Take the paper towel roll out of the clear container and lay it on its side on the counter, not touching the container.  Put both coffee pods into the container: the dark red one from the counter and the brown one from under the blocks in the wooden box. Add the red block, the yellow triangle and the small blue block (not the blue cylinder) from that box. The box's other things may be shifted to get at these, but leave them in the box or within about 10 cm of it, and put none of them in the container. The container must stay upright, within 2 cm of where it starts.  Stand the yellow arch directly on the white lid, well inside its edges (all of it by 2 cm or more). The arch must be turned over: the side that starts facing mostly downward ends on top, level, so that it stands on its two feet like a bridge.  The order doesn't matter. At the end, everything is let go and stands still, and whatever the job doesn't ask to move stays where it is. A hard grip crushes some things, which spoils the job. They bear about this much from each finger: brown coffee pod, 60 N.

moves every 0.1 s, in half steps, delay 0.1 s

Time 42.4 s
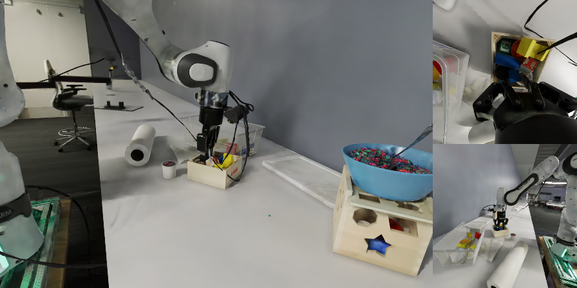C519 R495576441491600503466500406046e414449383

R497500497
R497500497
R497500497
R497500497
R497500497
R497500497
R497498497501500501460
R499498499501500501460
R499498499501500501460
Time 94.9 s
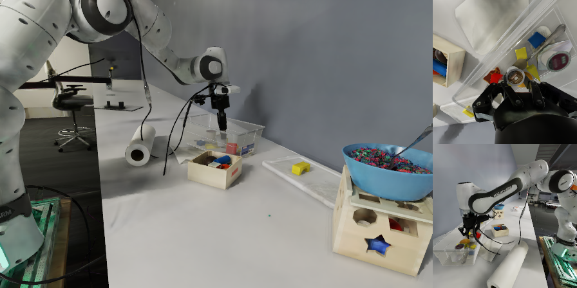C519 R510576500513599490496511599049e423476422

R500496497
R500496497
R499496499
R499496499
R497496500
R497496500500500500516
R497496500500500500516
R499498499499500501516
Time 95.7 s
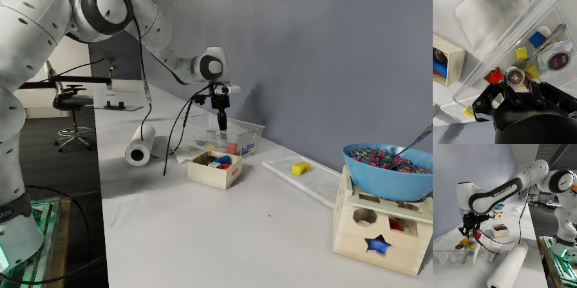C519 R511575500514599490496511599055e423476422

R497500497499500501510
R497486497
R497472497
R497432497
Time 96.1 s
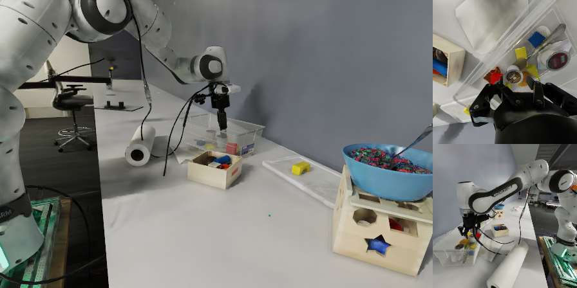C519 R511574500514599490496511599065e423475422

R497398497
R499384499
R500382500
R503412500
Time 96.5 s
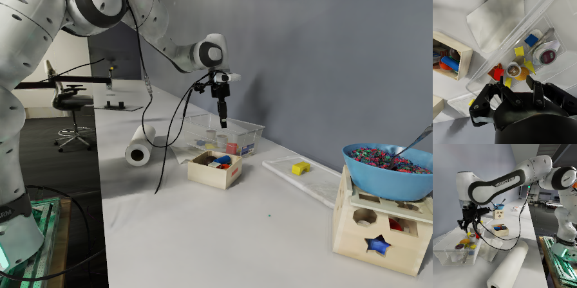C519 R510559499513599490497510599065e421471419

R503442500
R504474501
R506492503
R506500503
